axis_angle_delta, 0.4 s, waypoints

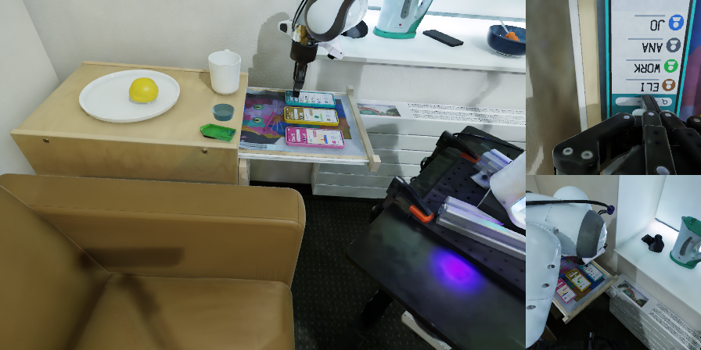R 620 -56 -11, 1 1 -100, -65 76 0, 0. Camera 99 624 490, 47 -51 -72, -69 -72 6

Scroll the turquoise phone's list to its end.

position: -4.7 -5.1 0.9; rotation: -0.26 0.81 0.52 1.7
